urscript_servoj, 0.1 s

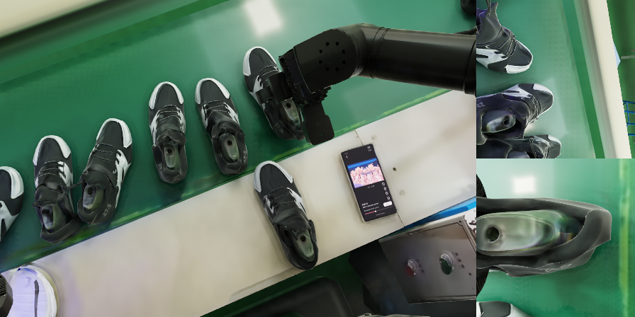R joints -90 -39 114 -82 43 -29 44, 529 -204 36, 30 0 -95, 0 100 0, 62. L joints 26 27 46 -132 14 52 -52, 373 440 165, 78 -30 -56, -36 -93 0, 94. Camera 207 25 943, 23 -9 -97, -38 -92 0
servoj([-1.5792, -0.6882, 1.9983, -1.4262, 0.7429, -0.5036, 0.7609]) # right
rq_move(88) # right
servoj([0.4592, 0.4634, 0.7951, -2.3056, 0.2526, 0.9011, -0.9150]) # left
rq_move(0) # left

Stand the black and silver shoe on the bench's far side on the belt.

servoj([-1.5622, -0.6814, 2.0042, -1.4157, 0.7555, -0.4915, 0.7475]) # right
rq_move(0) # right
